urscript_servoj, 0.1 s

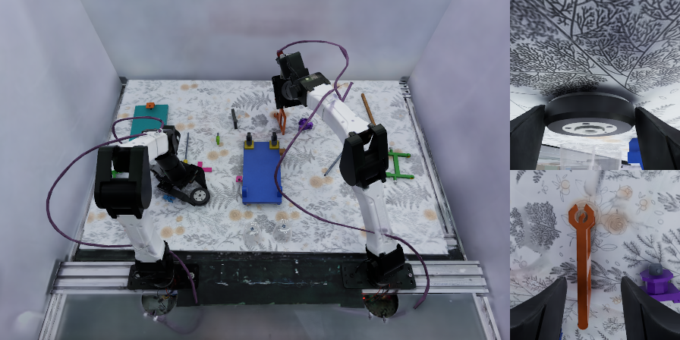R joints 26 134 128 -41 8 10, 544 -60 128, 66 16 -73, 23 -97 0, 40. L joints -1 105 62 -55 13 -59, 255 233 15, -14 -22 -97, 86 -52 -1, 63. Camera -194 36 937, 50 1 -86, 0 -100 -1
servoj([0.4580, 2.3441, 2.2271, -0.7074, 0.1410, 0.1722]) # right
rq_move(144) # right
servoj([-0.0243, 1.8292, 1.0777, -0.9666, 0.2221, -1.0306]) # left
rq_move(80) # left

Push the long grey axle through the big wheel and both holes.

servoj([0.3976, 2.2481, 2.2079, -0.8182, 0.1487, 0.2471]) # right
rq_move(142) # right
servoj([-0.0238, 1.8271, 1.0804, -0.9685, 0.2210, -1.0259]) # left
rq_move(191) # left
